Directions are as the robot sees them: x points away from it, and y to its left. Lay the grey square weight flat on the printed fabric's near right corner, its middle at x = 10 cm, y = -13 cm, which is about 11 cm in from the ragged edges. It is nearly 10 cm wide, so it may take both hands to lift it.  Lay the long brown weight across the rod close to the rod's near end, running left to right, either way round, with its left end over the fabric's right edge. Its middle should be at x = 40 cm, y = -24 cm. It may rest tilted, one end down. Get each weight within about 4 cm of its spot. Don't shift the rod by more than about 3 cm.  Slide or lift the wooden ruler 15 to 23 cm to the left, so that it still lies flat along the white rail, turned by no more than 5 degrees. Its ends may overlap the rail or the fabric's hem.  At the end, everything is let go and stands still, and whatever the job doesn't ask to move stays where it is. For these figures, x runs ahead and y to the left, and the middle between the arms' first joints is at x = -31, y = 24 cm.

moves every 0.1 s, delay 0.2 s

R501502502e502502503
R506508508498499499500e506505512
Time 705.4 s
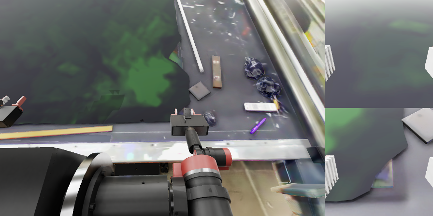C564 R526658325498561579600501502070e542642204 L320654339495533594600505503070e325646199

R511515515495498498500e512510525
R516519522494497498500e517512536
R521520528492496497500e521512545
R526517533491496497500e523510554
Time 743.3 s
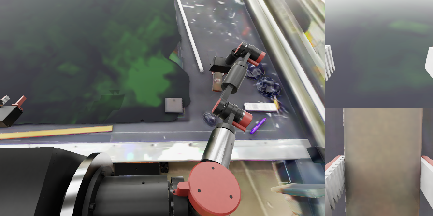C564 R584677396507594534598500481052e552614305 L320654339495533594600505503070e325646199

R495498503502505501490
R491496505504510502490
R491496505504509502490
R489496505503509502490
R489496506503510502490
R489496506504510502490
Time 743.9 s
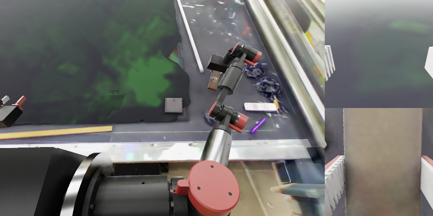C564 R580675398509592538594505466052e549617304 L320654339495533594600505503070e325646199

R493497503503506501490
R493498503502506501490
R490498505503510502490
R488497507504511503490
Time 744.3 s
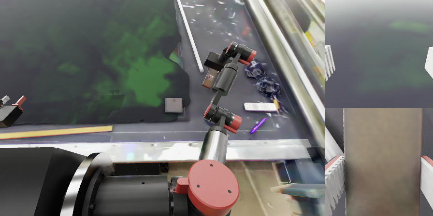C564 R577674400512591540588509454052e546620304 L320654339495533594600505503070e325646199

R493498504502506502490
R493499504502505501490
R490498506504508501490
R488498507504509502490
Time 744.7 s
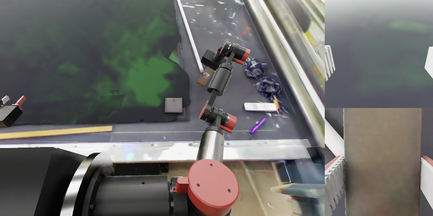C564 R573673402515589542581514443052e542622304 L320654339495533594600505503070e325646199

R491500504502506501490
R492500504502506501490
R490500506503509502490
R488500507504509502490
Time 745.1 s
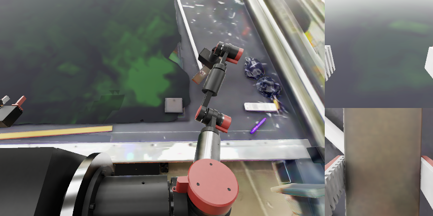C564 R568672404517588544574518435052e538623304 L320654339495533594600505503070e325646199

R491500505503506501490
R491500505502506501490
R489500506503509501490
R488500507504509501490
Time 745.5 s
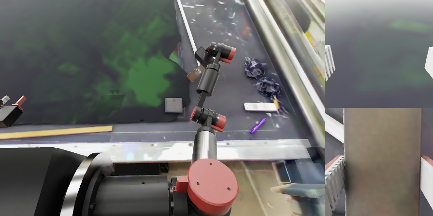C564 R564673406520587546564524427052e534624305 L320654339495533594600505503070e325646199

R491500505502506501490
R491500505502506501490
R489500506504508502490
R488500507504509502490
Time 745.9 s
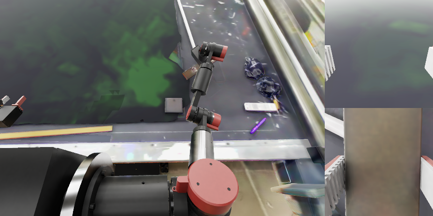C564 R559673408524585547554528421052e530625305 L320654339495533594600505503070e325646199

R492500505502506501490
R492500505502506501490
R489500506503509501490
R487500507504509501490
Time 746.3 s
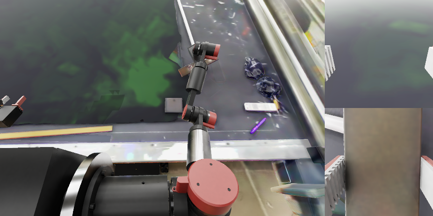C564 R555673410527584547543534416052e526624306 L320654339495533594600505503070e325646199

R491499505503506501490
R492499505502506501490
R490500506503508501490
R488500507504509501490
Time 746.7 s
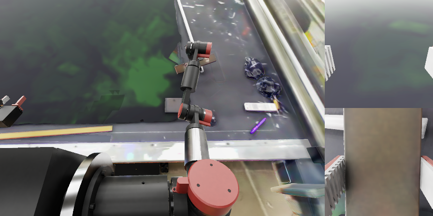C564 R551673412531583547531538413052e522623307 L320654339495533594600505503070e325646199

R492500505502506501490
R492500505502506501490
R491501506504510501490
R489501507504510502490
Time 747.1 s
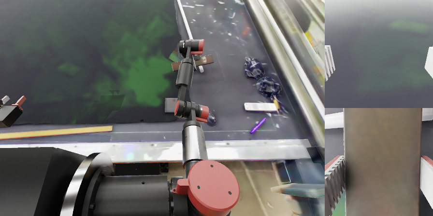C564 R547674415535581546519542411052e519620309 L320654339495533594600505503070e325646199

R493500505502505501490
R495502504501503500490
R495505504502505500490
R495507504
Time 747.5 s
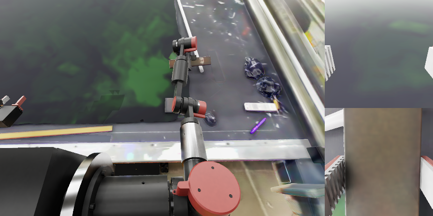C564 R542675416538581545508546412052e516617312 L320654339495533594600505503070e325646199

R496508503
R499508502
R500508502
R500508502
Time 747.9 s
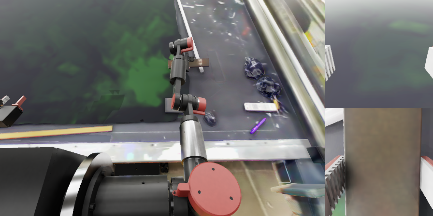C564 R540679417539580545506547412052e516614313 L320654339495533594600505503070e325646199

R500509502
R500504502500499499518
R500501499500500500518
R501501498500500500514
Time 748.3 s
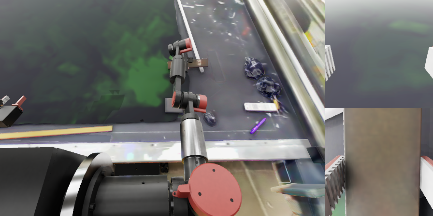C564 R540681419539579547507548413055e516613314 L320654339495533594600505503070e325646199

hold
R500502499e498497501
Re498496502
hold
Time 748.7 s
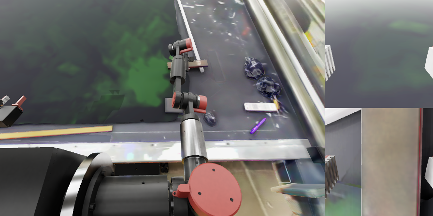C564 R541680419540579547506549413069e516613314 L320654339495533594600505503070e325646199

R499498497
R497494496
R495492495
R495491494
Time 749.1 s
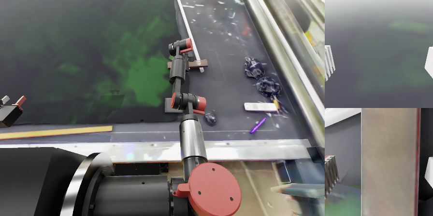C564 R540678419540579547507549413069e515615313 L320654339495533594600505503070e325646199

R495492494
R496492493
R496491493
R496492493
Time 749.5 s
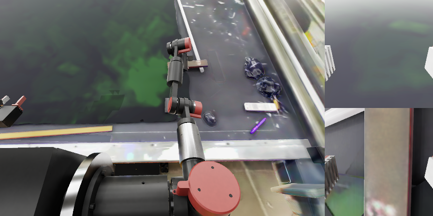C564 R538674416539579548507549413069e512618310 L320654339495533594600505503070e325646199

R499496496
R502500499
R503501499
R503501499
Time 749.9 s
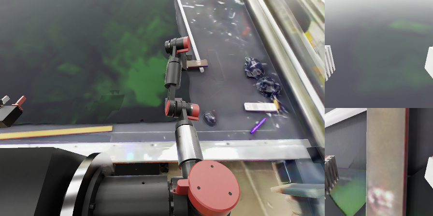C564 R536672415539579548507549413069e511620309 L320654339495533594600505503070e325646199

R502501499
R502500499
hold
hold
hold
